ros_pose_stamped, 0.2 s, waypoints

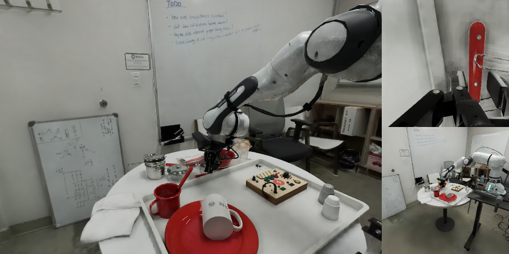R 775 48 22, 13 21 -97, 98 -18 9, 26. Camera 127 485 445, 85 -46 -26, -48 -87 -3
pose: {position: {x: 0.7748, y: 0.0478, z: 0.0220}, orientation: {x: -0.759, y: -0.639, z: -0.119, w: 0.039}}
gripper: {position: 0.0261}

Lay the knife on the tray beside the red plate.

pose: {position: {x: 0.7765, y: 0.0485, z: 0.0118}, orientation: {x: -0.758, y: -0.640, z: -0.121, w: 0.037}}
gripper: {position: 0.0260}
